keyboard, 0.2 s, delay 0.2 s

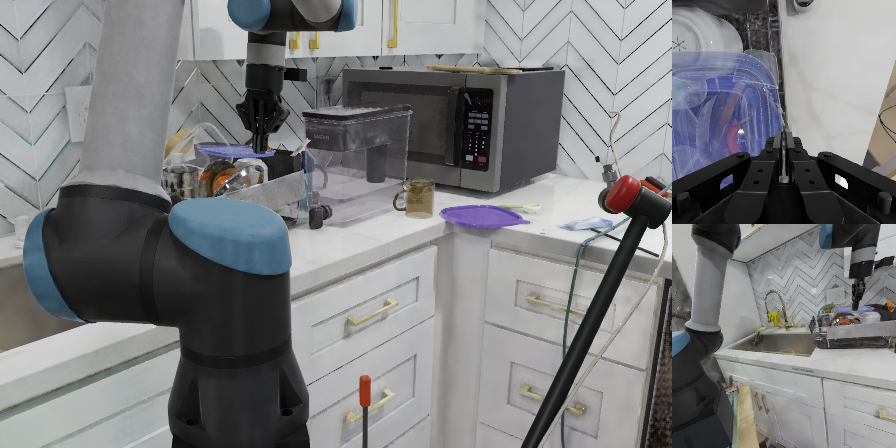R -153 201 1296, -9 99 -7, 81 4 -58, 2. Camera 410, 0 27 96, 100 0 0

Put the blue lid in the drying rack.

> x2
